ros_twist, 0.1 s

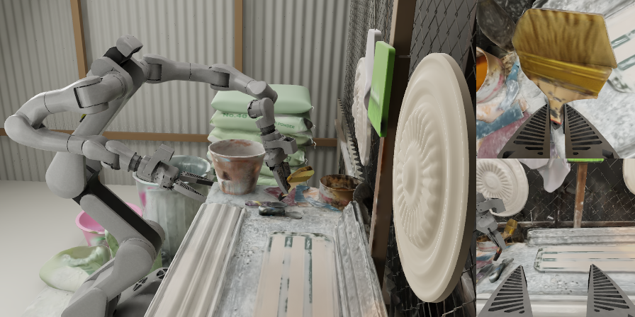R 343 -258 217, 94 -1 -35, -1 -100 -1, 118. L 613 6 122, 32 -3 -95, -49 -86 -14, 25. Camera 608 -1699 865, -10 93 -34, 99 11 0

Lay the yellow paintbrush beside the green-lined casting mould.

right_twist: {linear: {x: 0.000, y: 0.000, z: 0.000}, angular: {x: 0.00, y: 0.00, z: 0.00}}
right_gripper: {position: 0.118}
left_twist: {linear: {x: -0.025, y: -0.042, z: -0.001}, angular: {x: -0.10, y: 0.07, z: 0.26}}
left_gripper: {position: 0.019}
